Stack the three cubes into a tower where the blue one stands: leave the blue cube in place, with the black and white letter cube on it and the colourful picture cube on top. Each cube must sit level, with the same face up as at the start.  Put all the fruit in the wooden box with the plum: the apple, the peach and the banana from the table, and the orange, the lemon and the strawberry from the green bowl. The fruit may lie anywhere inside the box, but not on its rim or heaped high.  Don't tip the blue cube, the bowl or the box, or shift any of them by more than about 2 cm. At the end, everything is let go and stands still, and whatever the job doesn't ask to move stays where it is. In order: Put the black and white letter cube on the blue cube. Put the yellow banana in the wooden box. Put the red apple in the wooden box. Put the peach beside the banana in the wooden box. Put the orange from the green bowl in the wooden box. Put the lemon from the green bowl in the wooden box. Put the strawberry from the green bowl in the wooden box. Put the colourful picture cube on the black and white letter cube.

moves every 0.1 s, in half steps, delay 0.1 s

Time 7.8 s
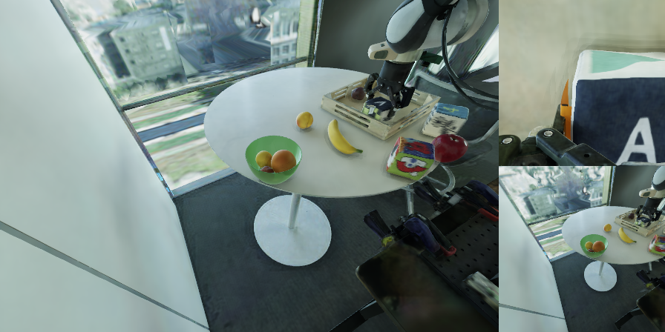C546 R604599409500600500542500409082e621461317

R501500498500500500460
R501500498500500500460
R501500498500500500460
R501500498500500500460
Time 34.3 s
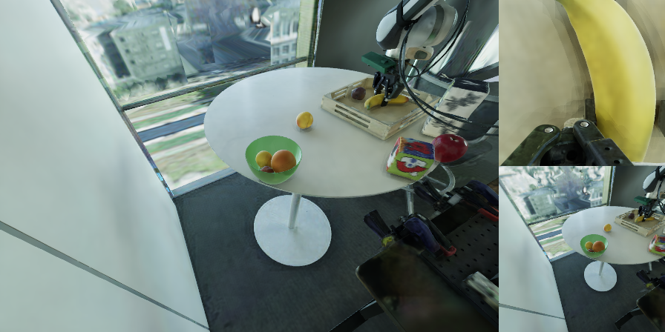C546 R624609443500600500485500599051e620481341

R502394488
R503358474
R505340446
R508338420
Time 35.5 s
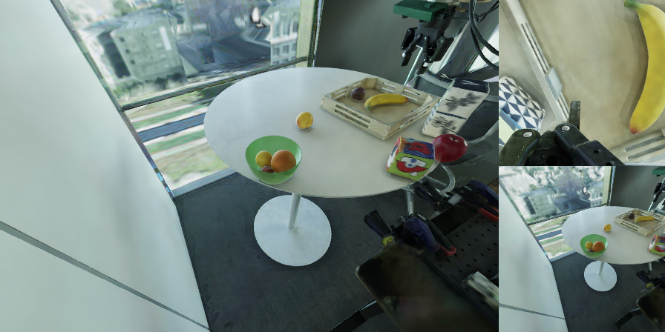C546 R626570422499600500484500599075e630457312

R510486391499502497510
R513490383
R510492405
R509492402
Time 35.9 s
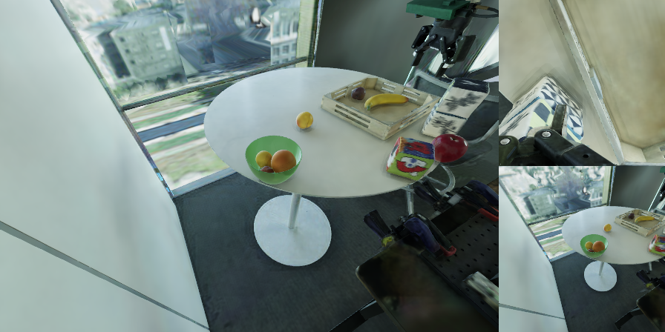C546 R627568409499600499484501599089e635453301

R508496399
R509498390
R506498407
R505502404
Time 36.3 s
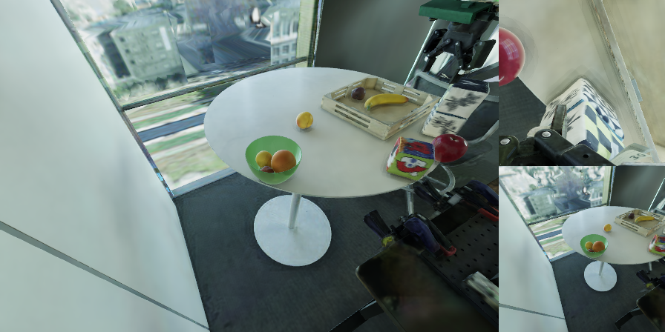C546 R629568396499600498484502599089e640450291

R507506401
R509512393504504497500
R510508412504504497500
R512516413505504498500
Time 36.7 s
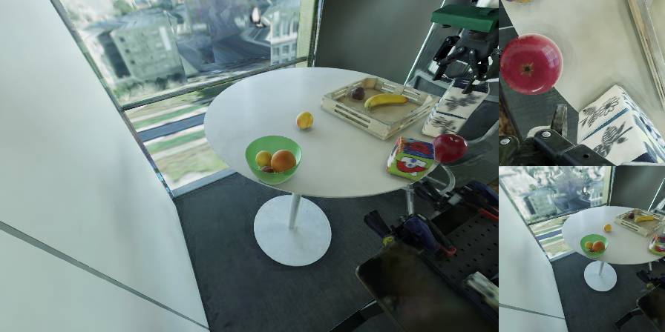C546 R629570384499600497484502599089e646450280

R514524414506504497500
R514534405506504497500
R512528422505502496500
R510538432504502497500
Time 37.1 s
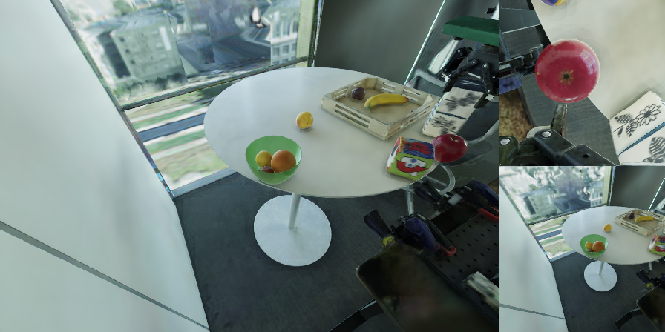C546 R630574373499600498484502599089e649451272

R510544446505502498500
R510550453505504496500
R510548457505504496500
R511540465503504495500
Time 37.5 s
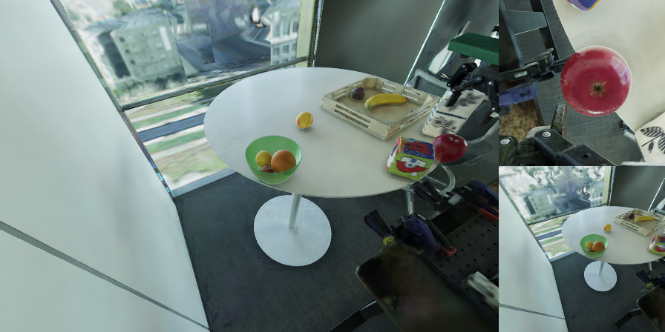C546 R631580365498600498484501599089e651451267

R509524475503502495500
R509520484
R508520491
R508522493502504497500
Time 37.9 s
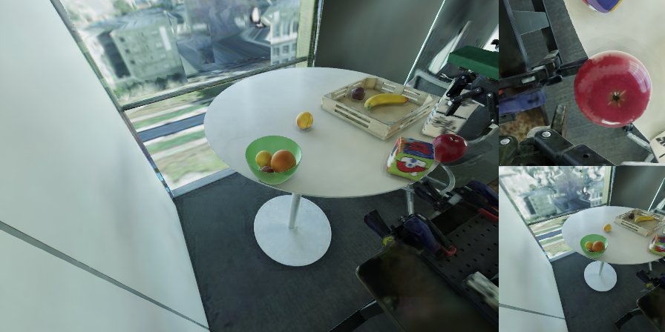C546 R631584362498600499484501599089e650451267

R510524494502504497500
R510526494502504497500
R510528494
R510526494
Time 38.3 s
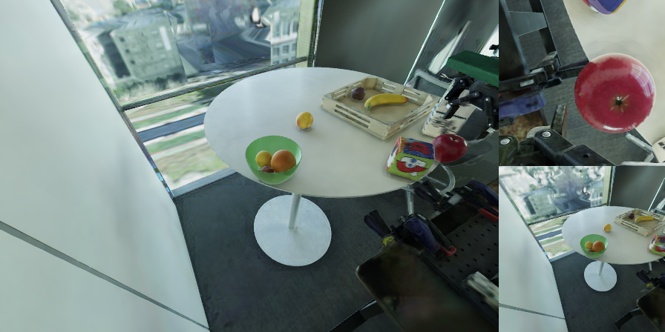C546 R631587361498600500484500599089e650451269

R510520494
R509512496
R509508496
R509506496
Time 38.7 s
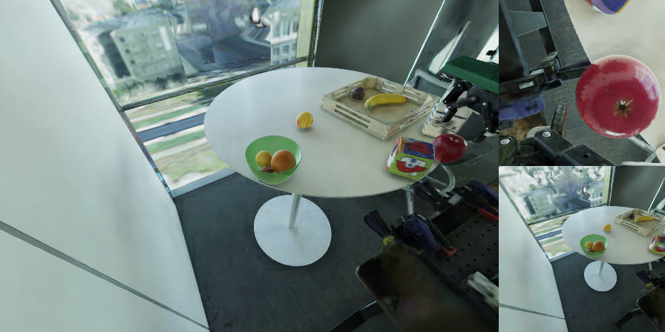C546 R631589361498600500484500599089e649451270

R509504496
R506504497
R503502499
hold
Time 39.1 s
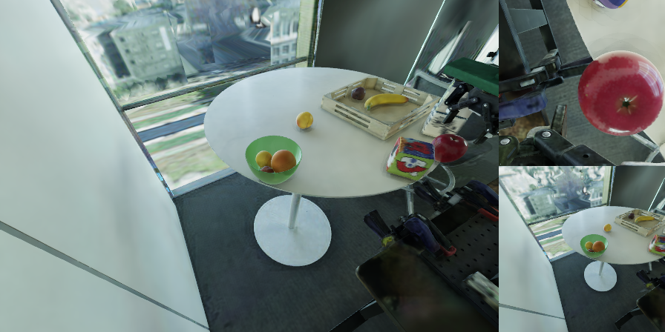C546 R632589361499600500485500599089e649451271

hold
hold
R502518501
R503536502
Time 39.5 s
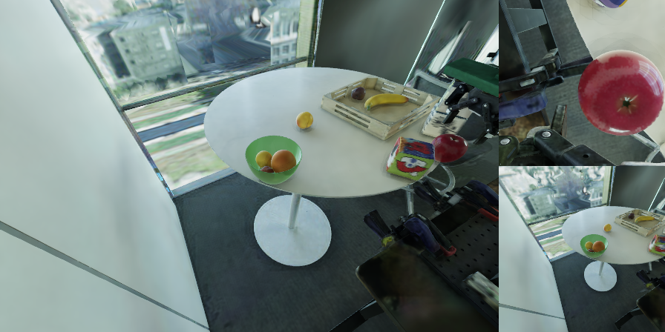C546 R632590361499600500485500599089e649451271

R504550500
R504560500
R503558502
R501552503
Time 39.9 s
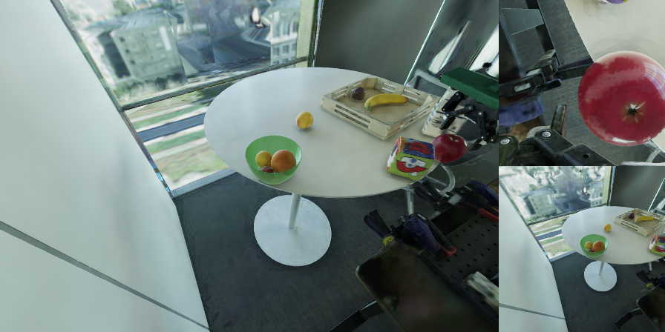C546 R633596361499600501487499599089e647450277

R498538503
R494532503
R491526504
R490522506
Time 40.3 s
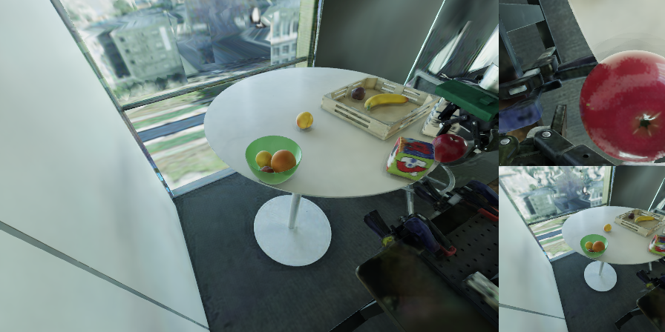C546 R634601361501600501487499599089e644450285

R491522504
R491522504
R491518504
R491516504
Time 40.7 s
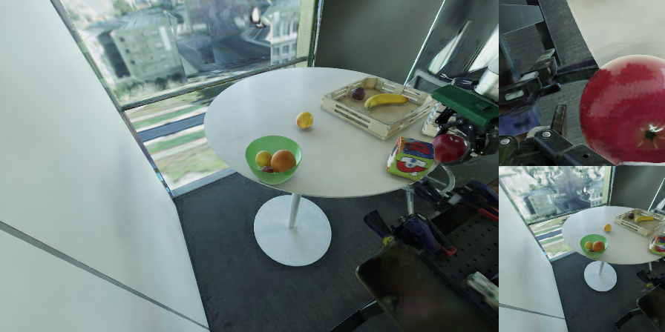C546 R634604360500600501487499599089e642450288

R491514504
R492510507
R492506507
R492504507
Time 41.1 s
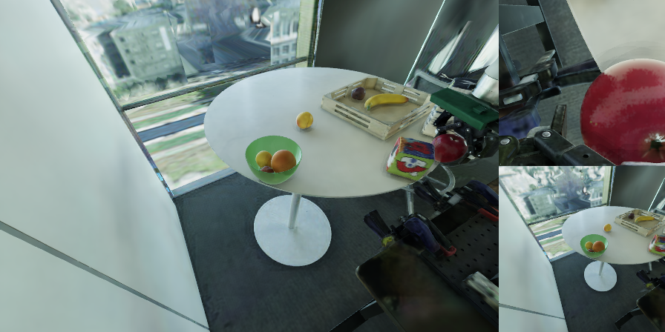C546 R634606360500600501486499599089e641450291

R492502507
R492500507
R492500507
R493500508
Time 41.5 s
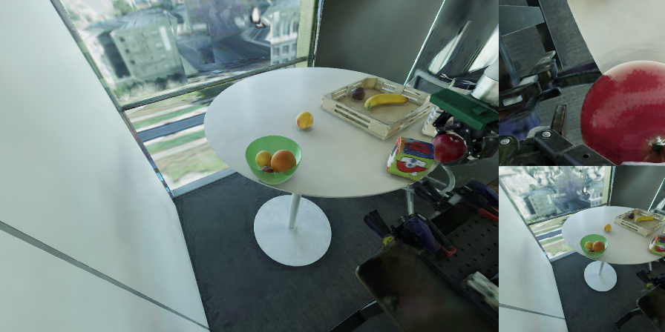C546 R633606360500600500486500599089e641450292

R497500505
hold
hold
hold
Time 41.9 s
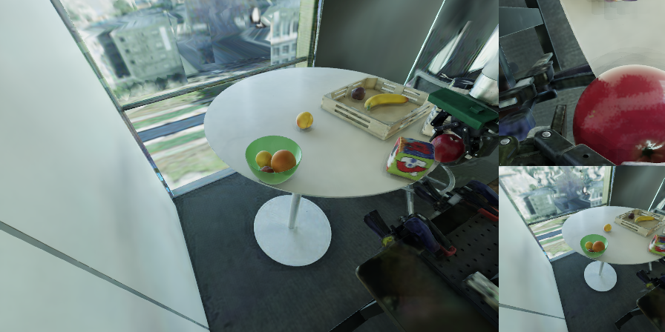C546 R632607361499600500485500599089e640451292

hold
hold
hold
R499498497498500499460
R499498497498500499460
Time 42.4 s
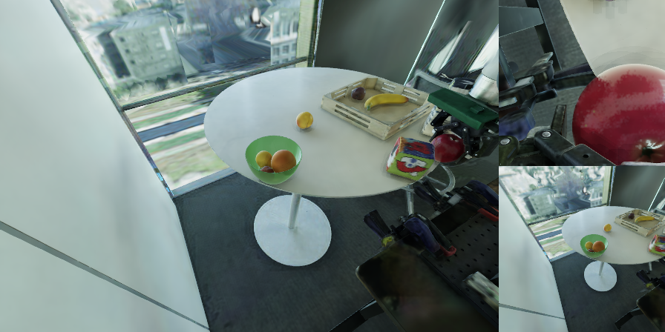C546 R633607361500600500485500599088e640451293

R499498497498500499460
R500498500500500500460
R499500497500500500460
R499500497500500500460
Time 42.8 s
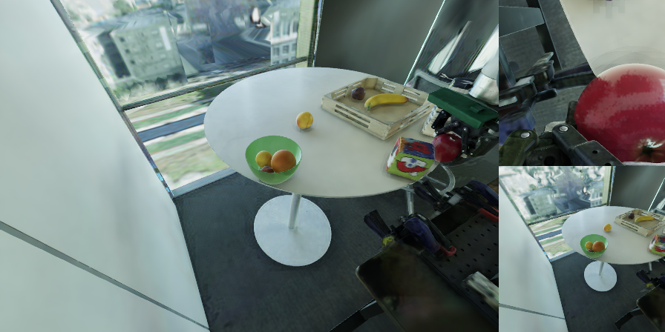C546 R633606361500600500485500599072e640451292

R499500497500500500460
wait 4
R498474499
R497446501
R483414530
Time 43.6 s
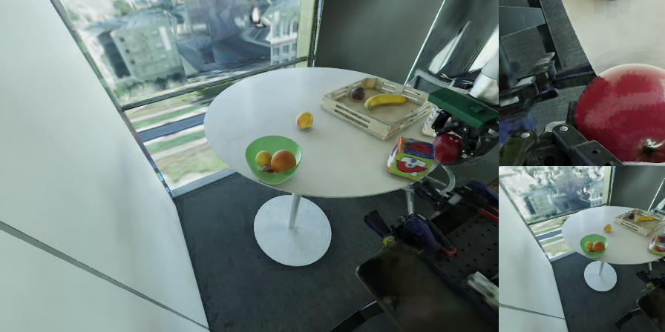C546 R632606360500600498484502599072e641450290

R470386561
R463396582
R459418589
R457444588
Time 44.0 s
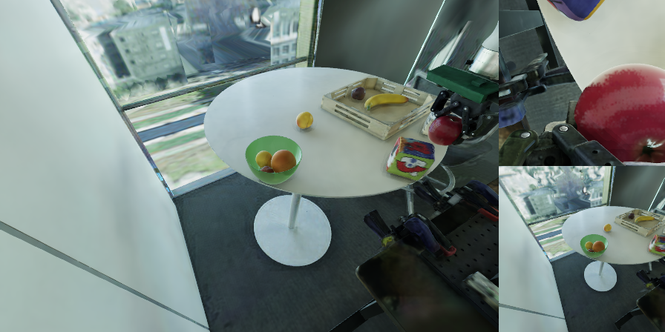C546 R628593368499600499484500599072e644450283

R464472565
R462486568
R458494575
R453496588
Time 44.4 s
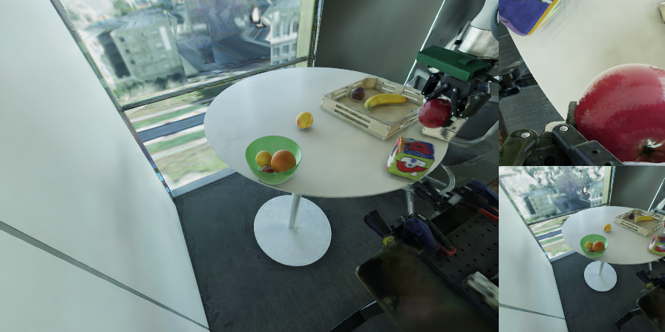C546 R623587377499600501484499599072e642450285

R461498574
R461502579
R458506584
R454504591
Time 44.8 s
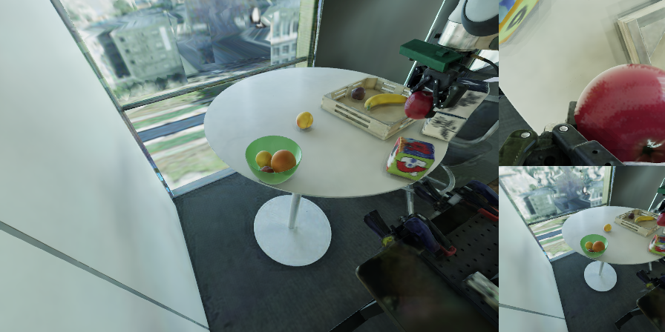C546 R617585388499600501485499599072e636451294

R450506598
R448508601
R454512595
R454514595
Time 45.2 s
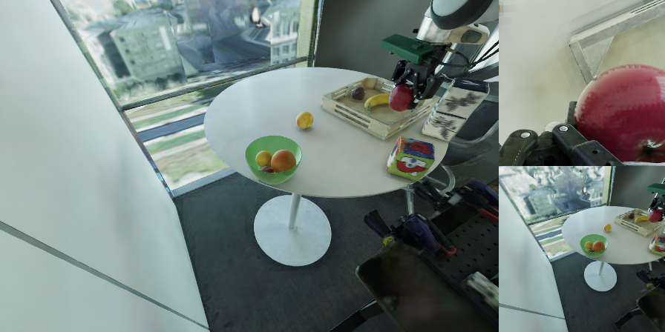C546 R611585398499600501486499599072e631453302

R453516597
R458514587
R456516590
R455518592
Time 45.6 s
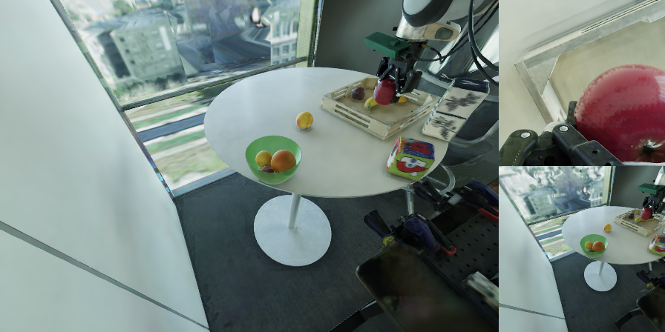C546 R605585410500600501486499599072e625457311

R464518576
R463522578
R461526581
R459530585
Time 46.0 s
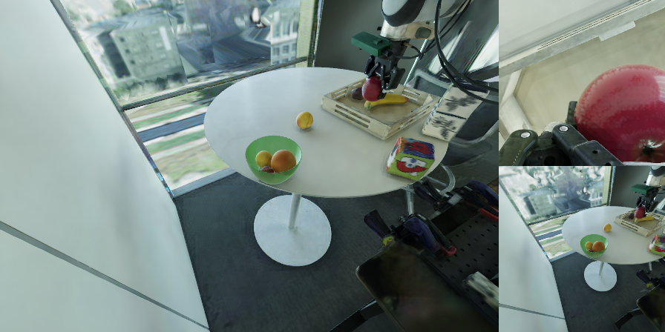C546 R599587419500600500485500599072e620462318

R458536587
R462546580
R469554572
R479560557
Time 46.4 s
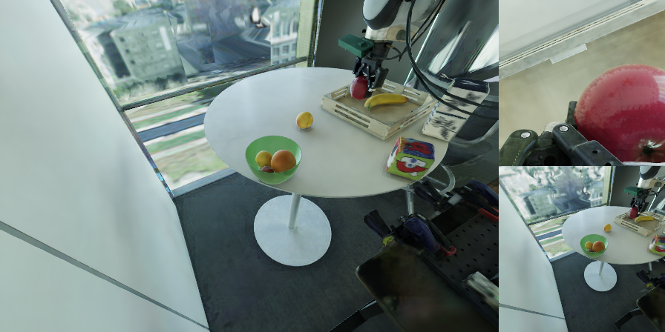C546 R593590428501600500485500599072e616468325

R487560543
R494546531
R497540526
R498534524
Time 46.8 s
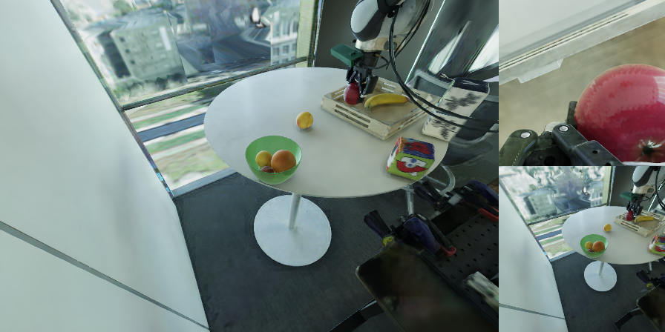C546 R592598432502600499485501599072e612473331

R497530521
R497524521
R497524521
R499526522
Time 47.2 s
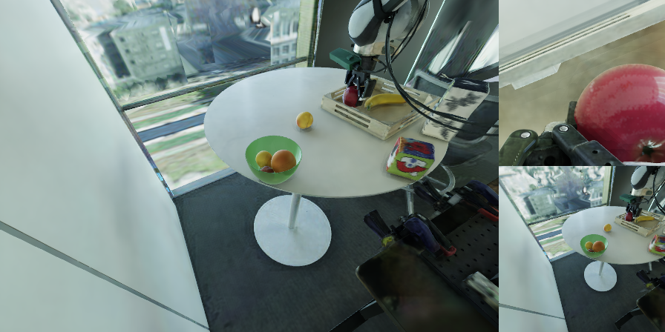C546 R591600432502600498485502599072e612475332

R499528522
R499528522
R499528522
R497522521
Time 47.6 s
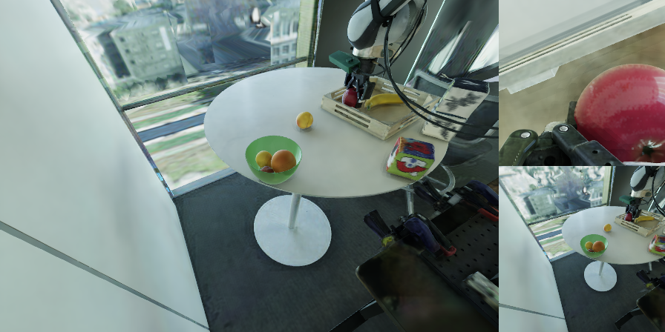C546 R592603432502600498485502599072e611476333

R497518521
R497514521504500505517
R499510522504500505517
R499510522504500505517
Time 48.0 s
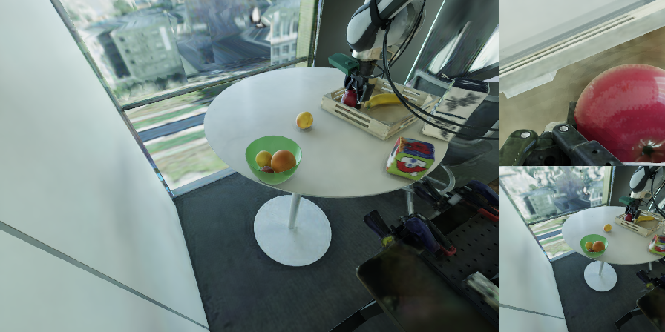C546 R591604432502600498485502599075e611477334

R499510518503500504511
R500510512
R499506506
R499504502
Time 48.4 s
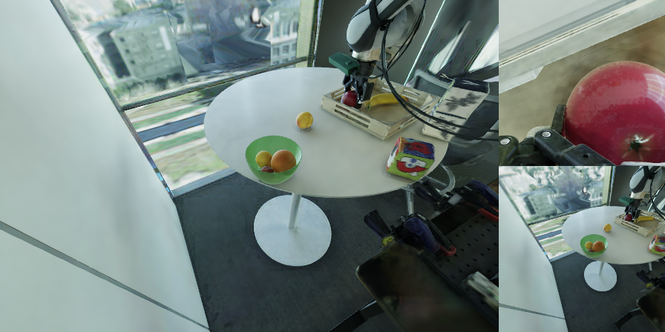C546 R592605435500600499485501599089e612478335

hold
hold
hold
hold
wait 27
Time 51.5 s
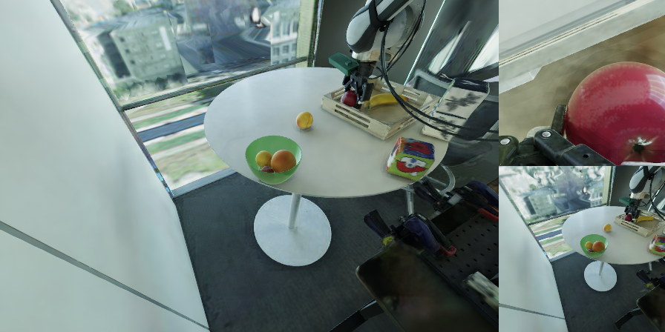C546 R591605435500600499485500599089e612478335

R497476498
R494452499
R466432483500488500500
R439420466498478499500
R420438455499472497500
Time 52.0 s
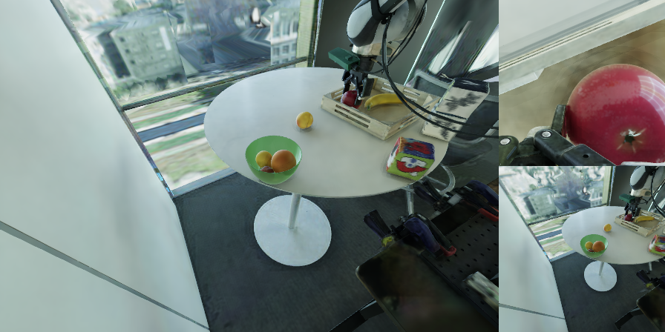C546 R589599434499600500483500599089e612476333

R416460449500470496500
R423482450500472496500
R428496453498474495500
R430502456500474496500
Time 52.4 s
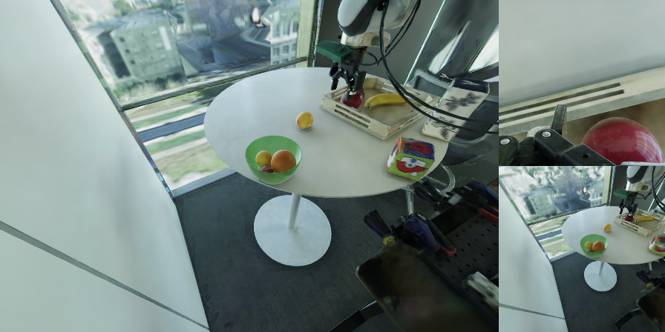C546 R574592427498600500470499595089e609472327

R432502462500476496500
R429500463500474496500
R426498463502474497500
R428498464502474497500
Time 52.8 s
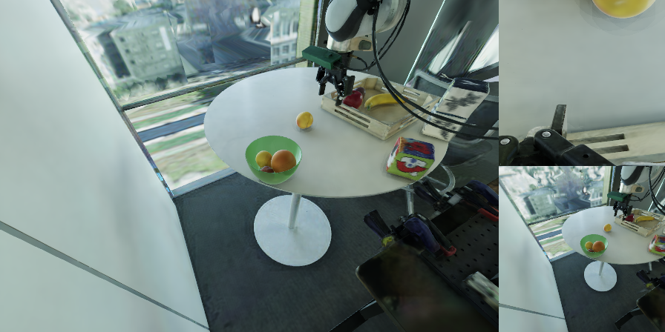C546 R562593420499600499459500591089e607471325

R433498467502476497500
R443498475502478497500
R452498483502480497500
R463498488502482497500
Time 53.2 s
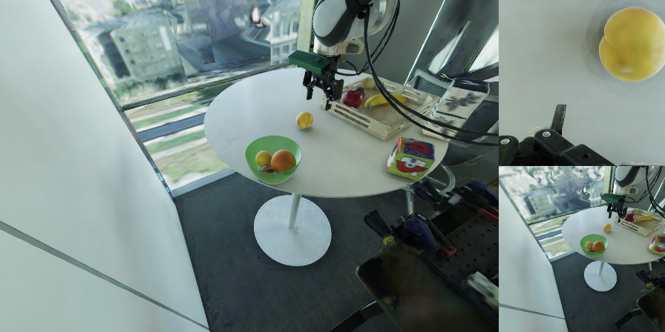C546 R552593414499600499449500586089e604471323

R471498495502486497500
R480498503502490497500
R483498506502490497500
R483498506502490497500
